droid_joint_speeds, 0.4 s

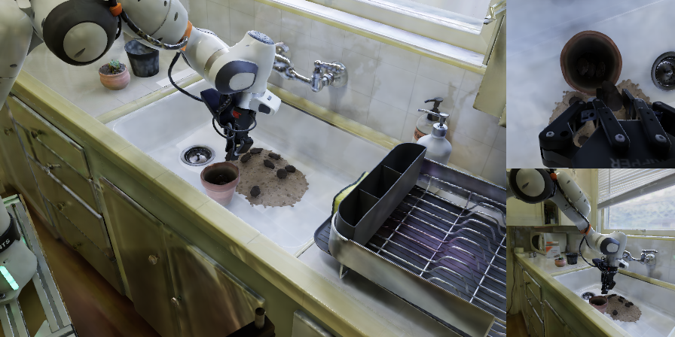R joints -14 36 18 -100 -4 125 12, 613 43 139, -19 12 -97, 14 99 9, 31. Camera 91 -843 918, 43 64 -63, 83 -56 0

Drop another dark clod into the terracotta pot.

[-0.04, -0.16, 0.03, -0.31, 0.03, 0.15, -0.01, 1.00]
